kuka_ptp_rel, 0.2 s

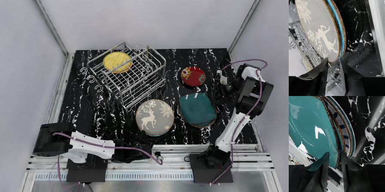R joints -26 125 93 -79 -32 -40, 305 -372 69, -4 60 -80, 13 -79 -60, 19. L joints -91 81 30 -2 -36 47, 121 27 76, 59 -50 -64, -55 33 -77, 21. Camera -169 11 963, 50 1 -86, 0 -100 -1

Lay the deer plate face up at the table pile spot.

R: PTP_REL {A1 0.44, A2 0.66, A3 -0.23, A4 0.25, A5 0.07, A6 0.09}
R: GRIP(19.7)
L: PTP_REL {A1 0.52, A2 3.23, A3 1.46, A4 -0.34, A5 0.24, A6 0.01}
L: GRIP(20.0)
